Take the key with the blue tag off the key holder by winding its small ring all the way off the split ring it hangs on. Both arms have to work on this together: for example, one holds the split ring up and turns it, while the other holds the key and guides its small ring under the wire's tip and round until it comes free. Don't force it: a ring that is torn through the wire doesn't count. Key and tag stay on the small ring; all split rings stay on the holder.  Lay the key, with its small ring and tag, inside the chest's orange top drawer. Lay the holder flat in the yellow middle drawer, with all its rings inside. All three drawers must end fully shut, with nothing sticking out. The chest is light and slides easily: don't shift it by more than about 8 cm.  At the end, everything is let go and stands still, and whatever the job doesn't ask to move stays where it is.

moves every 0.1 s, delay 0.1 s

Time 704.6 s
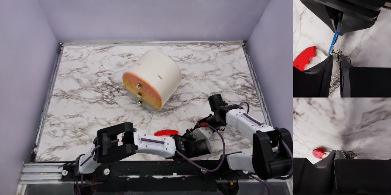C560 R553735332468595505541519411003 L545734327535570563568528432015

L503498497500500499505
L502500497
L502501497
L502501497
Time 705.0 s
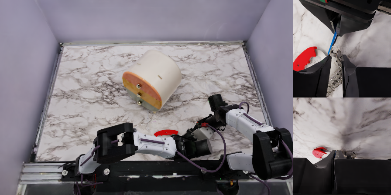C560 R553735332468594505541519411003 L545733327535569563568528432020

L502501497
L502501497
L502501498
L502501498
L502501498
L501501498
L501501498
L501501498
L501501498
L501501498
L501501498
L501501498
L501501498
L501501498
L501501499
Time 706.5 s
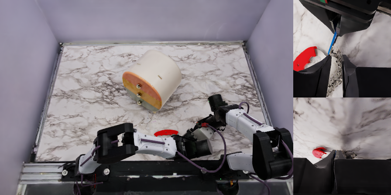C560 R553735331468595505541519411003 L545733326535569563568528432020

hold
R501500501
R502500502
R503500502
R504500503
R504500503
R504500504
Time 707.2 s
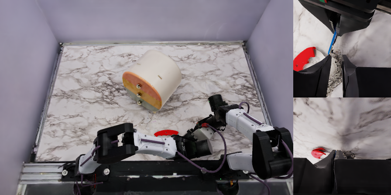C560 R553735331468595504542518411003 L546733326536570562568527432020

R502499504
R501499503 L497501501
R500499503 L496501501
R501499503 L496501501
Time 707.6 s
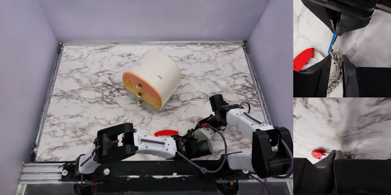C560 R554735331468595504542518411003 L547733326536569562568526431020

R501499503 L496501501
R501499503 L497501501
R500499503 L496501501
R500499503 L496501502
R500499503 L496501502
R500499503 L496501502
R500499502 L496501502
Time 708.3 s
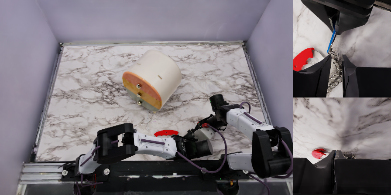C560 R554735331468594504542518411003 L547733325537569562568526431020

L496501502
L497501502
L497501502
L497501502
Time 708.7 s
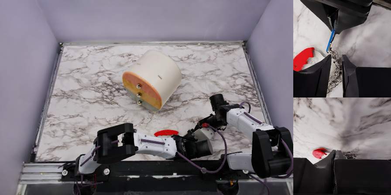C560 R554735332468594505542519411003 L546733325536569562568526431020

L498501501
hold
hold
hold
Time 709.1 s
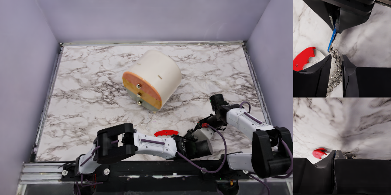C560 R554735332468594505542519411003 L546733326536569563568527432020

hold
L500500499500500500495
L499499498500500500495
L499499499500500500495
L500499499500500500495
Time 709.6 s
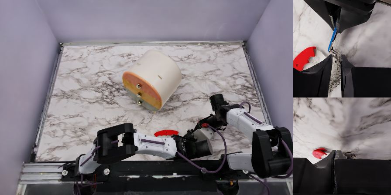C560 R554735332468594505542519411003 L546733326535569563568527432016

L500499499499500500495
L500499499500500500495
L501499499500500500495
L501498499500500499495
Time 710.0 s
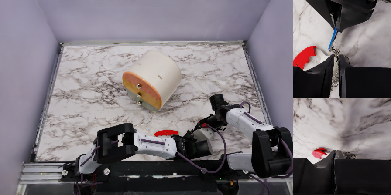C560 R554735332468594505542519411003 L545733326535570563568528432010

L501498499500500499495
L501498499500501500495
L501498499500501500495
L501498499
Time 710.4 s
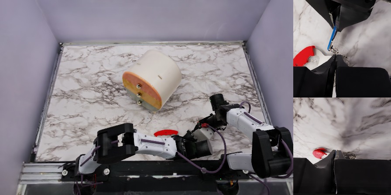C560 R554735332467594505542519411003 L545733326535570563568527432005

L501499499500501500508
hold
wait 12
R499501501500496500498 L501499500499504499500
R499501502500492500498 L501499499498507499500
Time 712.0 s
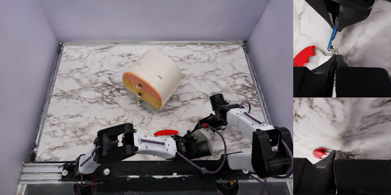C560 R554735332467594505542519411003 L545733326535570563568528432004

R498501503500487500498 L501499499497512499500
R497500504500483500498 L500499499496515498500
R496500505501480500498 L501499498494518499500
R496500507502478500498 L501499499493520499500
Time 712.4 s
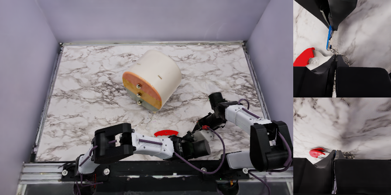C560 R554735332467594500550518415003 L546733324541570558560527425005

R496499507503478500497 L501499499493519501500
R495499506502479500497 L501499498493518501500
R497499504502485500497 L501499498494513501500
R498499502502490500497 L500499498496509500500
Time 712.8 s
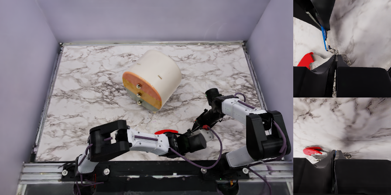C560 R553735334467594495564518425004 L546734325548573548547525415005

R499500501502494500497 L500499498496505499500
R498499501501496500497 L500499498497503499500
R498499502501496500497 L499498499497502499500
R498499502501497500497 L499498499497501499500
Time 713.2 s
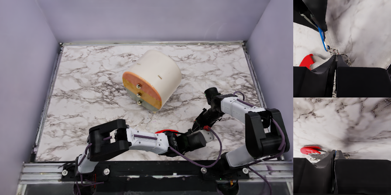C560 R553735334467594494567519428004 L546734325550574545542525413005

R498499502 L499498499497501499500
R499500502
R499500502
hold
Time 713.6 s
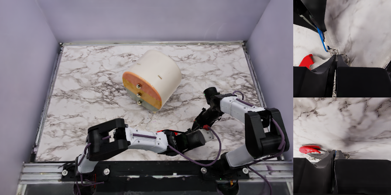C560 R552735334467594493569519430004 L546734324551575543541522412005

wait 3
R499500501500498500497 L500499500500502500500
R499500499500496500497 L500499500499504500500
R497501499500491500497 L500500500498508502500
R497501499501487500497 L501500499496512503500
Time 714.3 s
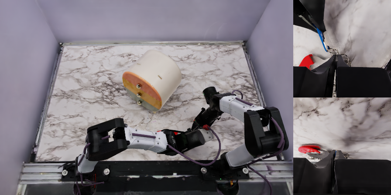C560 R552735334467594492570519431004 L546733324552575541540521411005

R496502499500484500497 L501500499496515505500
R496502499500482500497 L502500498495517506500
R497502497499482500497 L502500498495518508500
R498501495498482499497 L503499498495518508500
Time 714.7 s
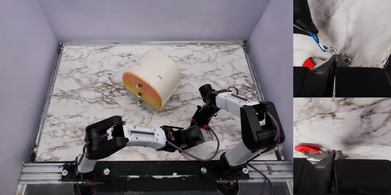C560 R550736336468594490579521443004 L545734324553579531528518406004

R500500493498487499497 L504500499497514506500
R502501491498492499497 L504502499499509504500
R504501489497496499497 L504505500500505503500
R504501489496498499497 L505505502500503502500
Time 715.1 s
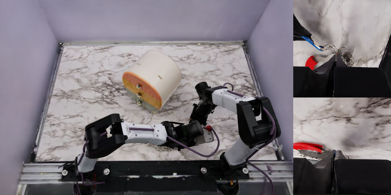C560 R549736337469594488586522453004 L545733323552582522516516402002

R504501489496499499497 L506504503
R503501489496499498497 L507503504
R503501490496499499497 L506504504
R502501492497500499497 L503506503
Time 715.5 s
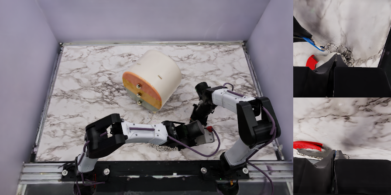C560 R549736336469594486586521454004 L546732323553583520513516402002

R502501494 L500506502
R501501495 L500503502
R501501496
R501502497 L501498501
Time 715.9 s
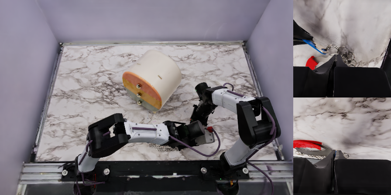C560 R550736336470594485587520454004 L546734323551583520513516402002

R501501497 L501498500
L501498500
hold
hold
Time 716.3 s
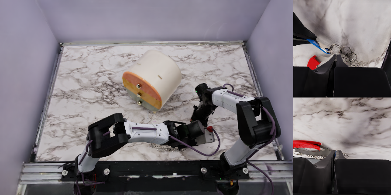C560 R550736335470594484587520454004 L546734324551583520513516402002

hold
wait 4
L499496500501499499514
L496493499501499499510
R501499500500505500497 L495492499501498499512
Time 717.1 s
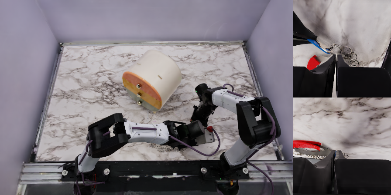C560 R550736334470594484587520454004 L546734324551583520513516402010

R502499499500511500497 L494491499502497498500
R504498498501516500497 L494491498503495498500
R504497501502519500497 L494492498503494497500
R503496504503520501497 L495493499504492497500
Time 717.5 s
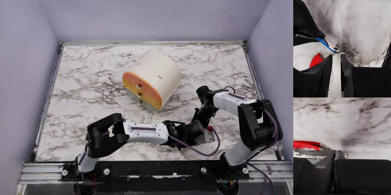C560 R551736331470594484583518448004 L546733324551583522514517403017

R502497506503520501497 L496495497504492496500
R501498505502521501497 L497494496504491496500
R501497505502521501497 L497494497504491495500
R501497505502521501497 L498492498504491495500
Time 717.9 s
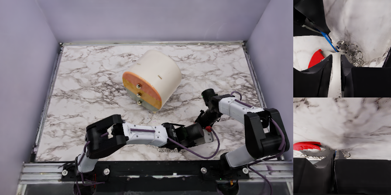C560 R552736330469594490573517434004 L545733324551582527520520404017

R501497505503521501497 L497492498504491494500
R501497504503522501497 L497492498504491495500
R501498504502522501497 L497493498504491495500
R502498505502522501497 L498493498504490495500
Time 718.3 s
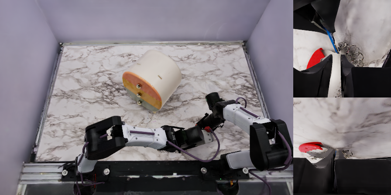C560 R553735328467594497560518422004 L545733324551580533526522406017

R502498506502522501497 L497494499505490494500
R502498506502519500497 L496494499504491495500
R501498507502516500497 L496494499504492495500
R501499508502512500497 L498492500503494496500
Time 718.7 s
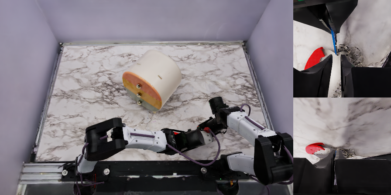C560 R553734327467594503545518412004 L545733323550577538532524408017

R500500508501508500497 L498492499502495496500
R500500508501505500497 L497493499502496497500
R500500508502503500497 L498493499501497497500
R501500509502503500497 L498494499501498497500
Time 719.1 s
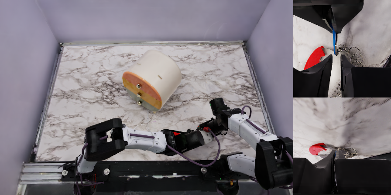C560 R553734327467594504539517410004 L544732323550576541536525410017

R500500508502502500497 L499496499
R500500506
R500500504 L499502499
R500500503 L499502499
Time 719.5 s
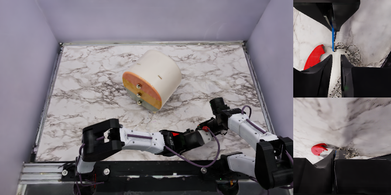C560 R553734328467594506537519409004 L544730323552574543538525411017

L499502500
L500502500
hold
hold
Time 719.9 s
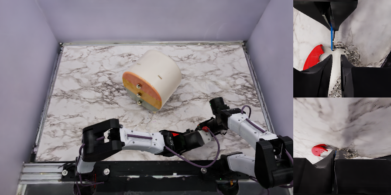C560 R553734328467594506537519409004 L544730323552574543538525411017

hold
R501499500 L500501500500502501500
L500501499500504501500
R503499499 L500501498499506501500
R504499497 L500501498499509500500
R505500496 L499501497498511500500
R505500494 L500499497498512500500
R505500491 L502496498499512499500
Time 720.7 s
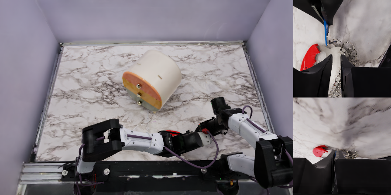C560 R555734329468594507536519408004 L543732321553575538532524408017

R504500489 L503494500499512498500
R504501487 L502495500499512498500
R503503484498498501497 L501496499498512498500
R502504483497498501497 L502495499498511498500
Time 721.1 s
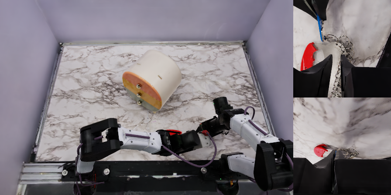C560 R556733330468594510535522409004 L543732321557576533524524406017

R501504483497498501497 L502495499499510498500
R500503485497497501497 L503495500499508498500
R500503486497497501497 L502496500500506499500
R500503486497498501497 L501496501500504499500
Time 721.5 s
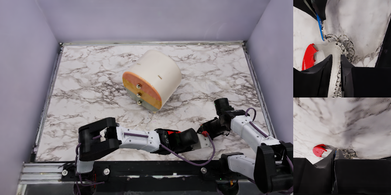C560 R557734329469594510536522409004 L544732320559576528518522404017

R499503487497498501497 L501496502500503499500
R499503488497498501497 L501496502
R498501492 L501497502
R498500496 L501497501
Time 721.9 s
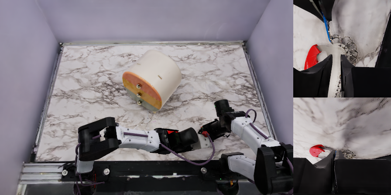C560 R557735326469595508537520409004 L544731320560575527515522404017

R498499498
hold
hold
hold
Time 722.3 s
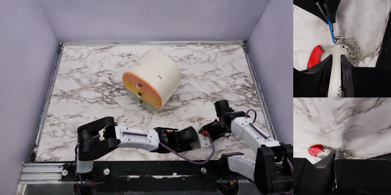C560 R557734325468595507537519409004 L544731321561575526515522404017

hold
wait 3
R500500500501502500497 L500501500500497500500
R500499500 L500501499500494500500
R500498499501504500497 L501501498501489500500
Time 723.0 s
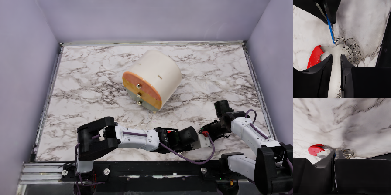C560 R557734325468594507537519409004 L544731321561575526515522404017

R499497500500506500497 L502501498501485499500
R499498499499507500497 L503501497502482499500
R499498497499508500497 L504502497502481499500
R499499497498507499497 L504502498502480500500
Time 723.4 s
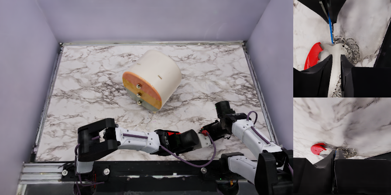C560 R557733325467594510533521408004 L544730320559573533525523406017

R499499497499507499497 L504504500502479501500
R499501497498506499497 L501508501502481502500
R500502497499505499497 L498511500502484503500
R501502498499504498497 L496511501501488504500
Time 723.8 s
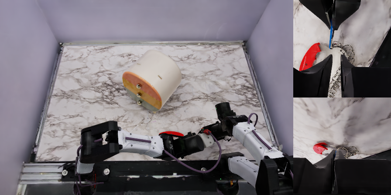C560 R556733325467594511527521406004 L546728319556571543539523411017

R501502499 L497509501501491504500
L499508502501494503500
R501502500 L499508501501496503500
R501502500 L499509500501497504500
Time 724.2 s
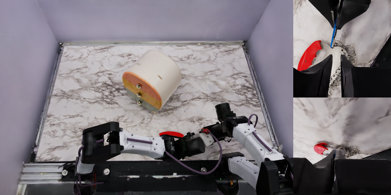C560 R556733324467594512525521405004 L545729319553571546545523414017

R502501500 L499508500501497503500
L499505499501498502500
hold
hold
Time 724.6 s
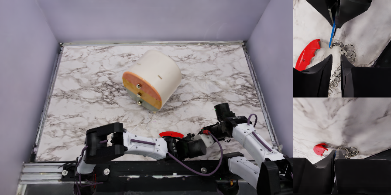C560 R556733324469594512525520405004 L545731319550572548546525415017

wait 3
R498500501500499501497 L498499501
R496500502500498501497 L496499501
R492500503500497500497 L492499502
R489500504500496500497 L489499503
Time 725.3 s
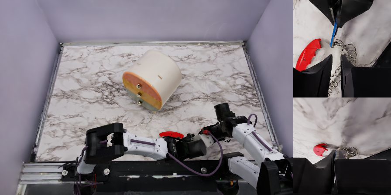C560 R556733324469595511525519405004 L545731319549572549547525415017

R486499507501496501497 L485499504
R486497513502497501497 L484497504
R486496517504498501497 L487492504
R485494519505497501497 L490490505500501496500
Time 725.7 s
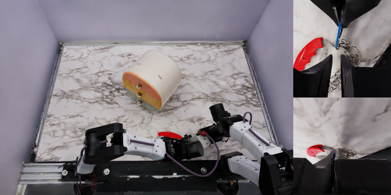C560 R553735322469595505530515406004 L541734319546574549546527415017

R487494522506498502497 L494490507500501496500
R489495523506498502497 L496492507500501497500
R492496523505498502497 L497493507500502497500
R493496523505497502497 L498493506500502497500
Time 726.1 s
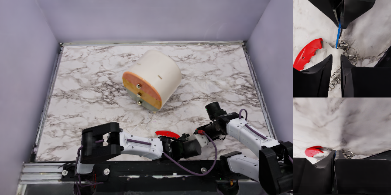C560 R551736323469595503533514407004 L539733320547573549547526416017

R494495521506497502497 L498494505500502497500
R495495522507496501497 L499493505500502497500
R497495522507496502497 L499493504500503497500
R497495521506497502497 L498494504500503498500
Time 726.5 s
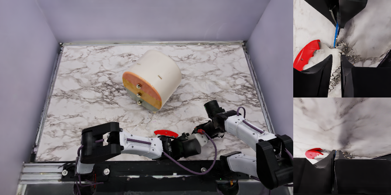C560 R550736326469595503534514407004 L539733321547573550547527416017

R497495520506497502497 L498494503499503498500
R497494517506498502497 L498494503499502498500
R496494516505498502497 L499494502499502498500
R497494515505499502497 L501495501
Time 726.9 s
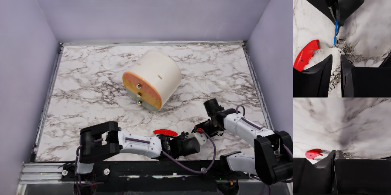C560 R550737327469595503537514408004 L539732322548573549547526416017

R497494515505499502497 L501498499
R497495512505499502497
R497496508503499501497 L499502499
R498498504
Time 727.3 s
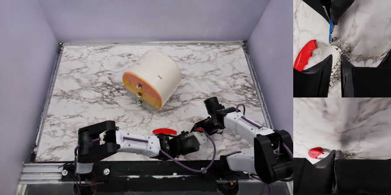C560 R550736330468595506537518409004 L539731322550572548546525415017

R498499501
hold
hold
hold
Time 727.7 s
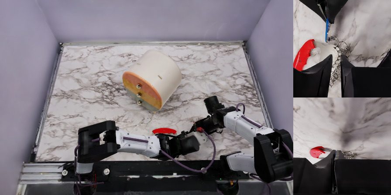C560 R550735331468595507537519409004 L539731322550573548546525415017

R500499501
R500498503
R499497505
R498496506
R497496503
R496496500
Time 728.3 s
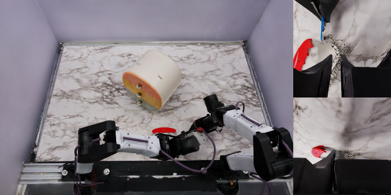C560 R549735333468594508537520409004 L539731322550573548546525415017

R497497497
R499497494
R501497492 L500501501
R502497491 L500501502
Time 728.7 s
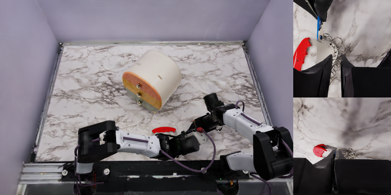C560 R549734334468594508537521409004 L539731322550573548546525415017

R504497491 L501500504500498500500
R507498491 L501500505
R509499491 L502500507
R510501490 L502500508500497500500
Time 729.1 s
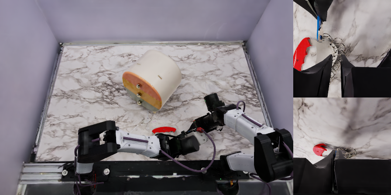C560 R550733334468594509537521409004 L539731322550573548546525415017

R509502489 L503500508500496500500
R508502488 L504499507500497500500
R505502488497499500497 L504499506500497500500
R503502488497499500497 L503500506
